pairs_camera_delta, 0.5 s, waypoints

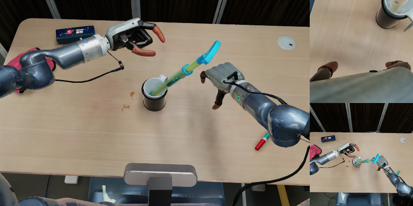R 177 -30 811, -31 52 80, -26 -85 45, 89, tips -7 76 137, -11 151 143, -20 84 86, -32 86 70, -46 89 58. L 6 -152 684, 88 40 -27, 48 -76 43, 43, tips 1 92 122, 16 126 140, 21 81 89, 33 83 69, 50 84 62. Camera 853, 0 -47 -88

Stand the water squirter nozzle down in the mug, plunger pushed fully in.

R: grip=+5 thumb thumb_x=+0 thumb_y=+1 thumb_z=+0 index index_x=+0 index_y=+0 index_z=+0 | L: position x=-1 y=-1 z=+0 rotation rx=+0.2 ry=-0.2 rz=+0.2 grip=+8 thumb thumb_x=+0 thumb_y=+1 thumb_z=-1 index index_x=+0 index_y=+0 index_z=+0 little little_x=+0 little_y=+0 little_z=+0
